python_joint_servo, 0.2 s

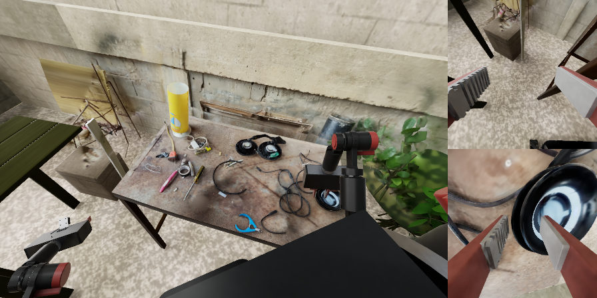R joints 111 -74 -69 -106 -8 132 2, 303 -518 34, -11 -19 -98, -52 -82 22, 33. L joints -80 -87 103 -101 16 44 -21, 556 409 -46, 75 3 -66, 2 -100 -1, 70. Torso joints 615. Base. Head -20 48. Camera 107 -20 684, 63 -25 -74, -35 -94 2
right.servo_j([1.936, -1.293, -1.207, -1.850, -0.142, 2.304, 0.027])
right.gripper.move(0.033)
left.servo_j([-1.395, -1.525, 1.793, -1.765, 0.279, 0.771, -0.364])
left.gripper.move(0.070)
torso.move(0.615)
base.move(0.000, 0.000, 0.000)
head.move(-0.349, 0.837)

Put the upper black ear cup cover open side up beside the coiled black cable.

right.servo_j([1.937, -1.293, -1.207, -1.842, -0.142, 2.304, 0.027])
right.gripper.move(0.000)
head.move(-0.348, 0.836)
